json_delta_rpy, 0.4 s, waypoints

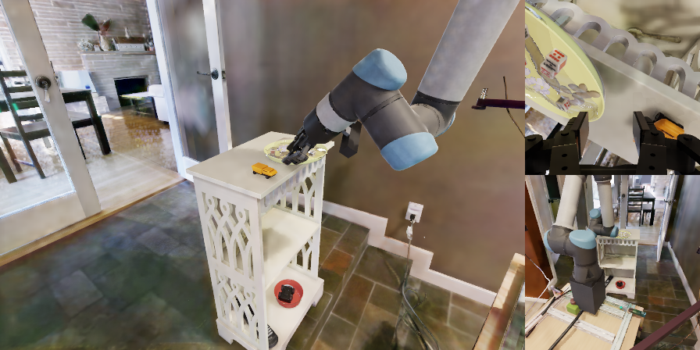R 573 144 54, 73 0 -69, -41 80 -44, 38. Camera 148 585 278, 70 -57 -42, -64 -76 -4

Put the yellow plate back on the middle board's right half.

{"arm": {"position": {"x": -0.3, "y": -17.5, "z": -2.5}, "rotation": {"roll": -13.5, "pitch": 15.1, "yaw": 3.3}}}
